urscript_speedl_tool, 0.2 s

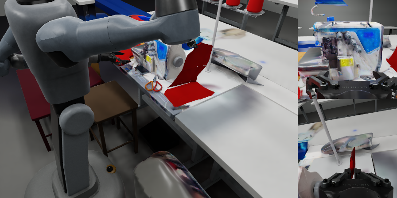R 227 459 1004, 59 59 55, 56 19 -81, 9. L -125 617 1193, 88 25 42, 43 1 -90, 103. Camera 751, 0 61 79, 100 0 0

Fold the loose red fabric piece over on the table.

speedl(in_tool([-0.033, 0.073, 0.014, -0.08, 0.04, 0.05]), a=5) # right
rq_move(255) # right
speedl(in_tool([0.000, 0.000, 0.000, 0.00, 0.00, 0.00]), a=5) # left
rq_move(0) # left
